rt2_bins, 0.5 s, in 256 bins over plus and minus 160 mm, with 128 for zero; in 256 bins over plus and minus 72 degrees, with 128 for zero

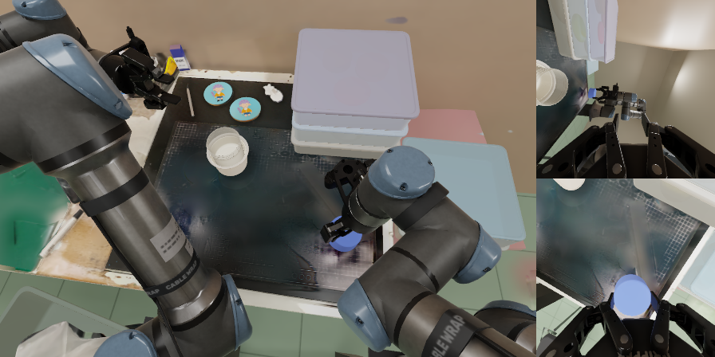R 308 -107 94, 3 8 -100, 50 -86 -5, 72. L 503 285 306, -32 -94 7, 16 2 99, 47. Camera 80 5 774, 45 10 -89, 12 -99 -5

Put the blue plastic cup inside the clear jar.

0 189 184 207 182 108 122 109 111 45 131 121 130 124 180
